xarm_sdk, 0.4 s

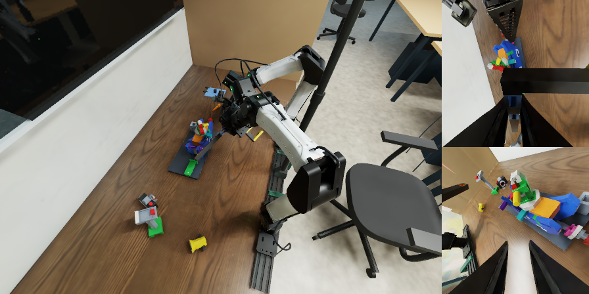R 308 -119 151, 32 76 -57, 61 -62 -49, 33. L 253 14 250, 49 -27 -82, -80 22 -55, 17. Camera 117 508 782, 19 -59 -79, -95 -31 0
right.set_servo_cartesian([307.9, -119.2, 151.1, -139.2, -41.6, 14.9])
right.set_gripper_position(289)
left.set_servo_cartesian([252.5, 13.6, 249.8, -146.1, -6.4, -109.6])
left.set_gripper_position(147)

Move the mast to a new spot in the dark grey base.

right.set_servo_cartesian([284.2, -71.5, 180.7, -135.3, -32.3, 15.6])
right.set_gripper_position(353)
left.set_servo_cartesian([216.5, 19.1, 217.4, -150.1, -3.2, -120.8])
left.set_gripper_position(13)
